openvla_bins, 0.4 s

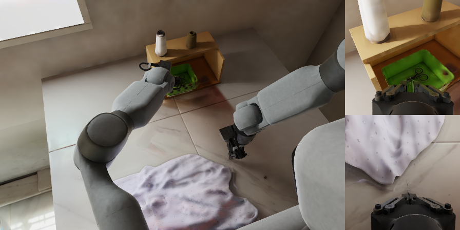R 227 169 1030, 0 55 83, -33 -79 52, 2. L 0 -159 1153, 15 -21 97, 98 19 -11, 13. Camera 961, 0 -56 -83

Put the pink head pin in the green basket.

128 123 123 128 128 128 0 83 176 85 94 133 195 43
